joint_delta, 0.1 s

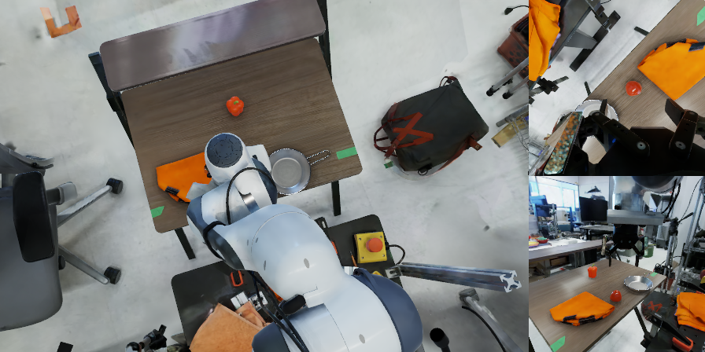R joints -4 18 13 -133 -8 150 59, 510 87 157, -1 0 -100, 68 73 -1, 88. Camera 293 68 1334, 18 -5 -98, -26 -97 0

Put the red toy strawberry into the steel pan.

R521588471557473535546500
